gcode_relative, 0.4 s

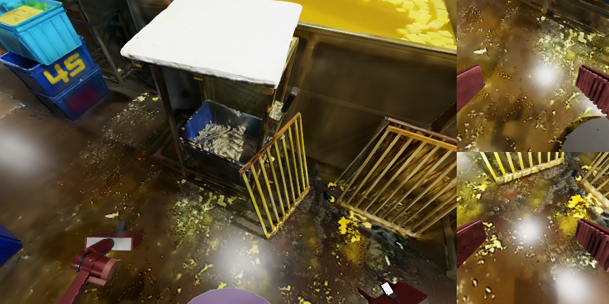R 282 -561 126, 55 22 -81, 40 -92 3, 92. L 469 402 219, 50 0 -87, -1 -100 0, 92. Base. Head 0 55. Camera 222 -1 1131, 57 0 -82, 0 -100 0

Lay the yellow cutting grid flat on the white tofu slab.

M100 (base) 19.3 -1.7 2.1
